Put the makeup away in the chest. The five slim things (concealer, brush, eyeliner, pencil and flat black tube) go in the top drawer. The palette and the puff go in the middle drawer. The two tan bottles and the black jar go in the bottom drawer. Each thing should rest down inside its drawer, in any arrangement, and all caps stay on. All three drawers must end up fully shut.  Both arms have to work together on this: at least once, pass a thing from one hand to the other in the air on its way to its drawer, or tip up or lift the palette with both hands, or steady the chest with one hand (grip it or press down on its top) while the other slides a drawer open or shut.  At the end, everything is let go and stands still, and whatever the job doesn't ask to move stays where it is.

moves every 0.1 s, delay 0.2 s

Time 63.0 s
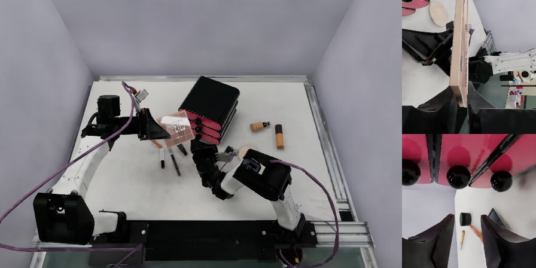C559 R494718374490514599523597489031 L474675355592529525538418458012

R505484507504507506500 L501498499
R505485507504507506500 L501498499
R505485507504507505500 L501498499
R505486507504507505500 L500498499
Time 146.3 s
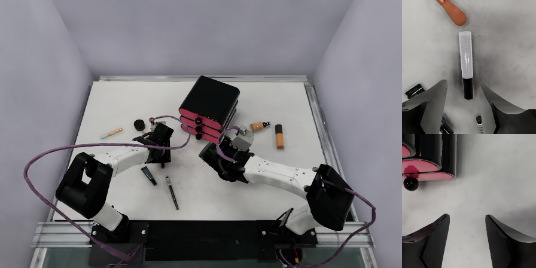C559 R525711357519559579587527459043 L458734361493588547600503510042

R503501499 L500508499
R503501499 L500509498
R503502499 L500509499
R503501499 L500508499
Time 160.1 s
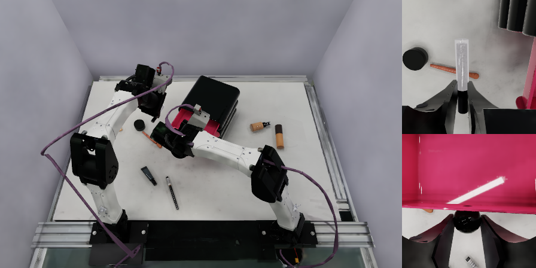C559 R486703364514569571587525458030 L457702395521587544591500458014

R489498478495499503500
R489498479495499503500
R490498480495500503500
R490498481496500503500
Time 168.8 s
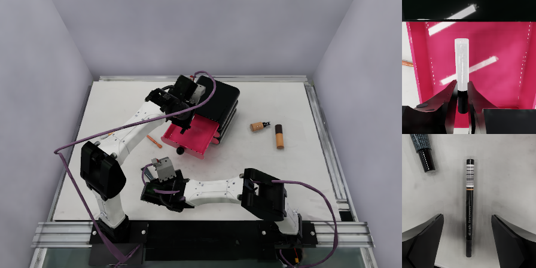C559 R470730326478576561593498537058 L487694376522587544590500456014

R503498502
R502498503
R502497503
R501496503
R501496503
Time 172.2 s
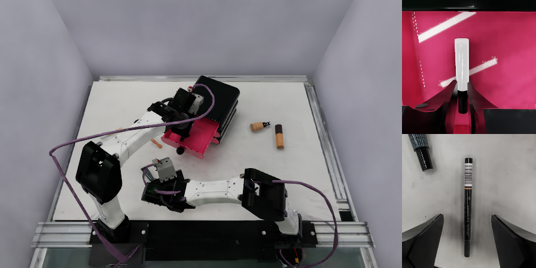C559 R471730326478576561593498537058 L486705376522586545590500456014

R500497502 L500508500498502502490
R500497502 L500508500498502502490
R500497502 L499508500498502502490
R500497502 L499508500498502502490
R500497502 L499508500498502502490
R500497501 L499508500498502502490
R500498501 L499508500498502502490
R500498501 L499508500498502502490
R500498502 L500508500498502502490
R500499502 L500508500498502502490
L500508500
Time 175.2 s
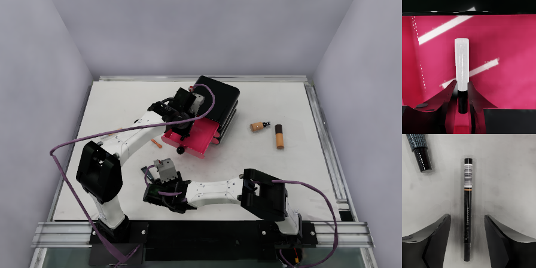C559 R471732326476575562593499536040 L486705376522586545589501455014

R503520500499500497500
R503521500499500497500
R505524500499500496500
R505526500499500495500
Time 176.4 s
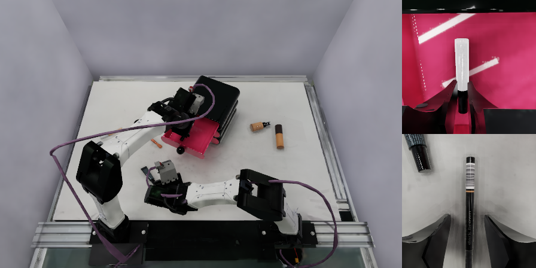C559 R470736326475574562593501537040 L486705376522587545589501455014

R507529500499500495500
R507528499499500495500
R508531499498500494500
R509534498498500493500
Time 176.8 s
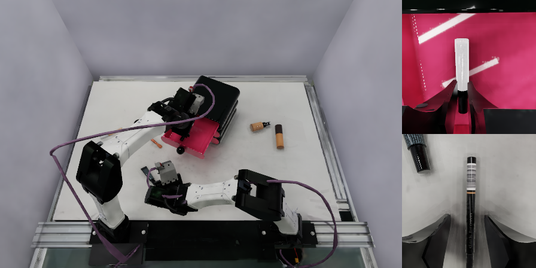C559 R469737326474573563593502537040 L486705376522587545589501455014

R510535498498500493500
R500500500500500500500
R500500500
hold
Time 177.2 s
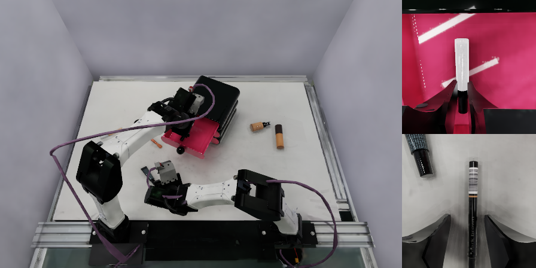C559 R469737327473572564593502536040 L486705376522586545589500455014

R501502500
R501501499500500499460 L500499501501500500514
R501502499500500499460 L500499501501500500510
R501502500500500499476 L500499501501500500508
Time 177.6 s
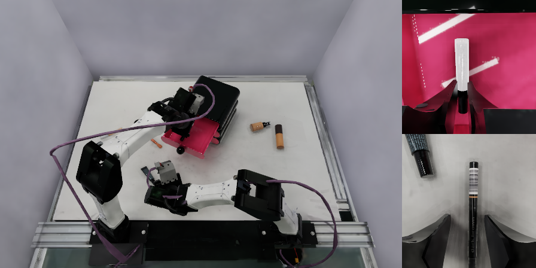C559 R469737327473572564593502536025 L486705376522586545589500455014

R501502500499500499491
R501502500499500499491
R501502499499500499491
R501502499
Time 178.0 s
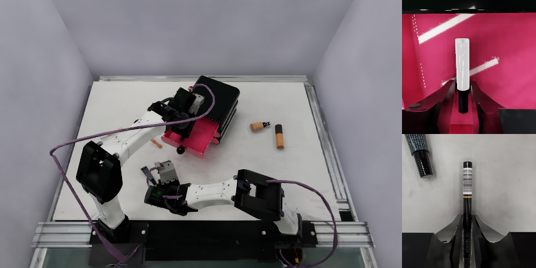C559 R469737327473571565593502536010 L486704376522586546589501455023

L499485499
R501502499 L497471497
R501502499 L494458499501494497500
R501502499 L488453500500489495500
R501502499 L486466496498488496500
L479475499497484496500
L475483502496480495500
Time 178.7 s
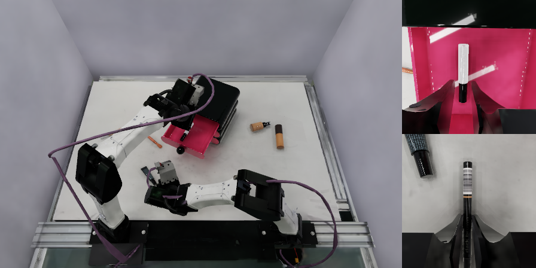C559 R469737327473572564593502536010 L487691378525583551592497460023

L470488506496476495500
L467489510497473494500
L465493511497472495500
L463497511497472495500
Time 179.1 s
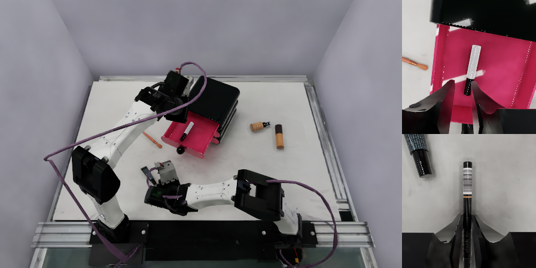C559 R469737327473572564593502536010 L481687381519582554597492479023

R499486500 L462502510497472496500
R498471500 L461507510496473497500
R497471500 L470507505496480499500
R496461503499501503491 L474512503495482500500
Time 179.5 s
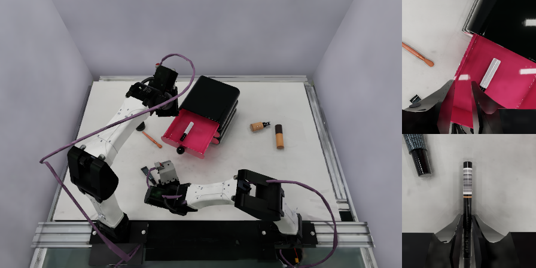C559 R469734327475572564593500536010 L470686387507582557599486507023

R497456505498502504491 L476517501494483500500
R498452506498504504491 L474521502493482500500
R498461505498503504491 L477521501493486501500
R501462504497504504491 L476528500491486502500
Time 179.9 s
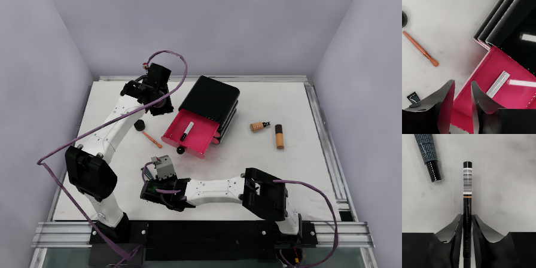C559 R467724329474572564594502535010 L466686389502582558596483520023

R503462505496504503491 L477534499490485503500
R503457507496505503491 L474539499488483503500
R502462506497505504491 L476537497489486503500
R504461506496505504491 L475540495488486503500
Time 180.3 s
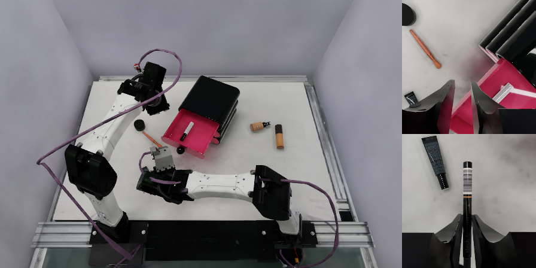C559 R467713331474573564595506532010 L461688391496583556593482533023

R507461506495506504491 L475542493488485503500
R507457508495507504491 L473546493487484503500
R506466507496506504491 L476543492487487504500
R509468508495507503491 L475547491487485504500
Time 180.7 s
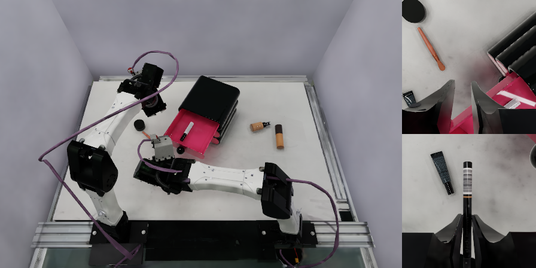C559 R467700334474573563596511526010 L456694392490585551588484545023

R511470509494508503491 L473549490486484504500
R511467512494508503491 L472551489486483504500
R512474517493510503491 L470557488485482505500
R515486518491511500491 L469560486485482505500
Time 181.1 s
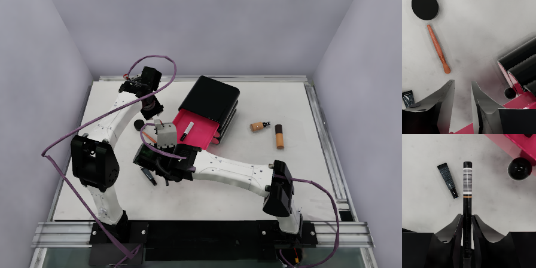C559 R469686338474573563597518519010 L451702393483588544581487557023

R515497518490512498491 L471559485486483505500
R516507521489513497491 L475560487489486504500
R518512522488515496491 L479561488491488504500
R519513522488515497491 L484559489493491504500
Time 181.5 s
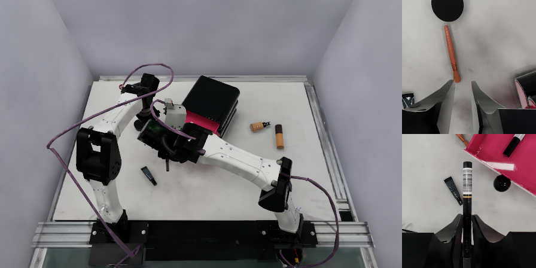C559 R473677346478575562597523507010 L444715392476591532572495569023

R522515526488517498491 L487545491494494503500
R526519528487518497491 L489531493495496503500
R522519523488516498491 L490519493496497503500
R522523524488517498491 L490516491496497503500
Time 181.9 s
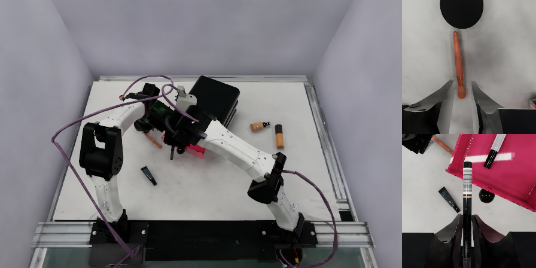C559 R481676357489581558596524486010 L443726391473592529568497573023

R523526521487516498491 L490516489495497503500
R521524520488515499491 L490517488494498503500
R517526519490513499491 L489517486494498503500
R514527516491511499491 L489517486493498503500
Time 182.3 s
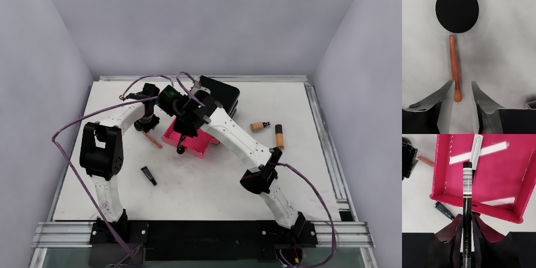C559 R489679365497586552592522468010 L443726392474591530568495573023

R509526512493509499491 L489517486493498504500
R505526509493507499491 L489516486493498504500
R500519508496505501491 L489516486493498504500
R497515508498504502491 L490516486493498503500
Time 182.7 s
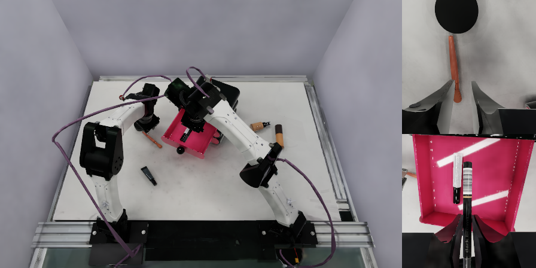C559 R494685369504589546589518459010 L443726392473591531568495573023

R496517507498502502491 L490516486493498503500
R496513506 L491516486493498503500
R495508506501501504491 L491516486493499503500
R496502506503501505491 L491516486493499503500
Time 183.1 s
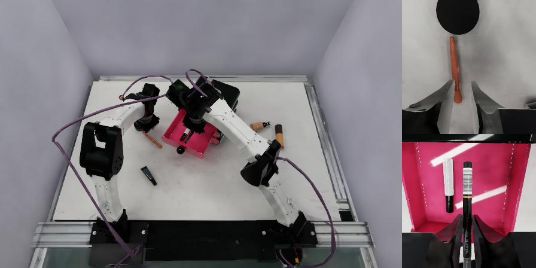C559 R495691370507590542589514456010 L442726392473591530567495574023

R495497506503501505491 L491515486493499503500
R495495505503500505491 L492515486493499503500
R495495505503500504491 L492515487493499503500
R495495504502500504491 L492515487493499503500
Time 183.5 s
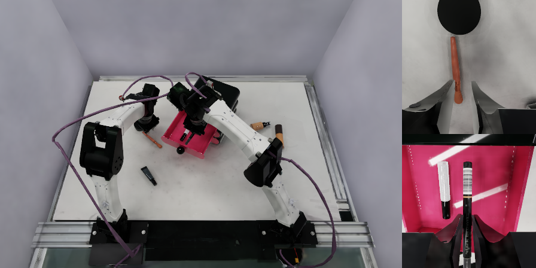C559 R495692371506590542588515456010 L442726392473591530567496574023

R497496502502500503491 L492515487493499502500
R497496501501500503491 L492514487494499502500
R497496501501500503491 L492513487494499502500
R497496501 L492513487494499502500
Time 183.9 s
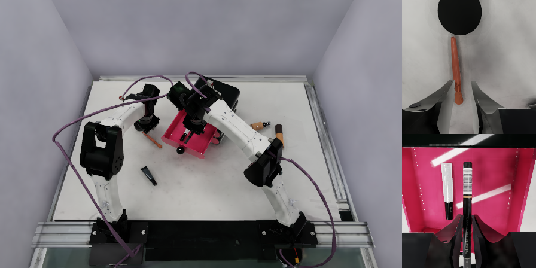C559 R495692371505590543588516456010 L442727392472591530567496574023

R497496501 L493512488494499502500
R497496501 L493512488494499502500
R498496502 L493512488494499502500
R498496501 L493512488494499502500
R498496501 L493512488494499502500
R497496501 L493512488494499502500
R497496501 L495510490495499502500
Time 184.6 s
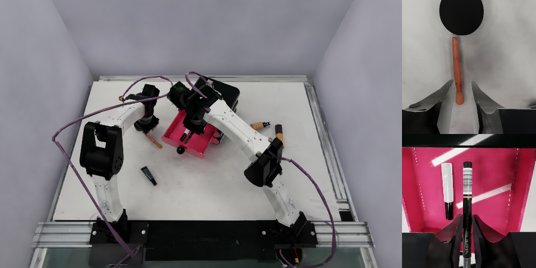C559 R495692371505590543588516456010 L442728391472592529567497574023

R497496501 L497505493497500502500
R497496501 L499501496
R497496501 L500499498
R497496501 L500498499
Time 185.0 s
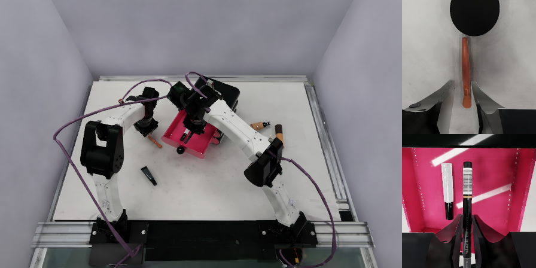C559 R495692371505590543588516456010 L440731389470592524566502575023

R498496501 L501497500
R499497501 L501497501
L501497501
L501497501
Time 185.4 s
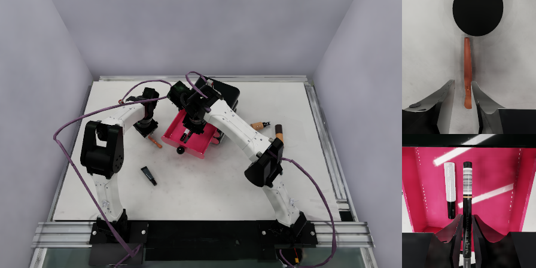C559 R494691371503590544588518456010 L440731388470592524566502575023

L501497501
L501497501
L501497501
L501497501
